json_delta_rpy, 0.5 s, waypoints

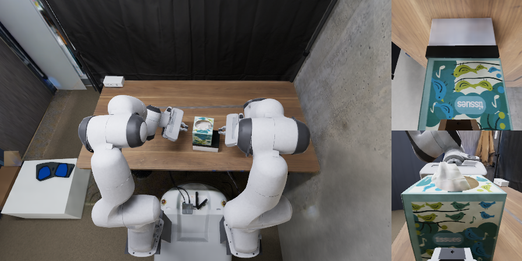R 468 -151 168, 11 92 -38, 99 -12 -1, 0. L 487 49 170, -15 -91 -38, 99 -16 -1, 0. Camera -148 -31 1191, 52 2 -86, 1 -100 -2

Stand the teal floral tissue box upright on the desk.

{"right": {"position": {"x": 3.1, "y": 13.6, "z": -2.2}, "rotation": {"roll": 2.6, "pitch": -1.2, "yaw": 0.0}}, "left": {"position": {"x": 6.0, "y": -17.8, "z": -6.5}, "rotation": {"roll": -2.1, "pitch": -0.4, "yaw": 1.2}}}
